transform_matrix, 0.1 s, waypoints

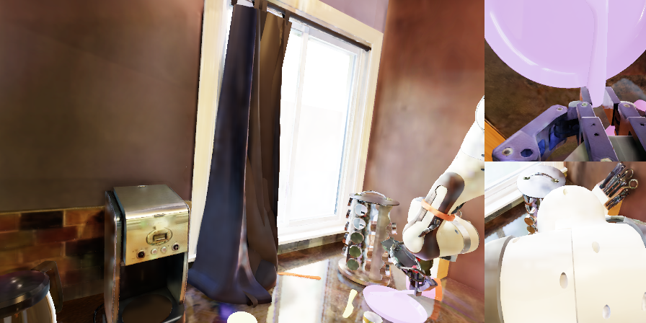R 353 -339 64, 4 -22 -98, 85 -50 15, 19. Camera 50 619 538, 84 -54 -10, -54 -84 8
matrix: 0.518 0.855 0.042 0.353 0.839 -0.498 -0.217 -0.339 -0.165 0.148 -0.975 0.064; gripper: 0.019

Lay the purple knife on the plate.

matrix: 0.537 0.842 0.061 0.362 0.828 -0.512 -0.228 -0.347 -0.161 0.173 -0.972 0.044; gripper: 0.000
